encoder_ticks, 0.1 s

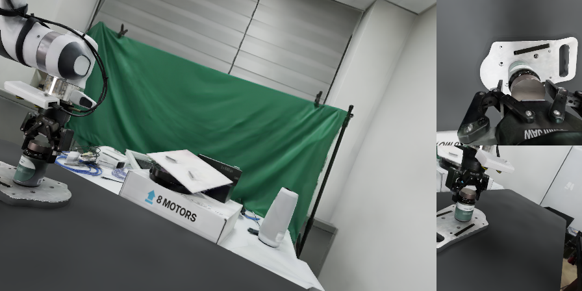R joints 13 42 6 -97 -5 140 22, 645 206 99, 0 1 -100, 4 100 1, 88. Camera 82 -362 327, 98 21 -2, 20 -90 38
2192,2528,2112,946,1992,3638,2304,88

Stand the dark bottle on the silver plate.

2189,2488,2116,936,1996,3608,2301,88
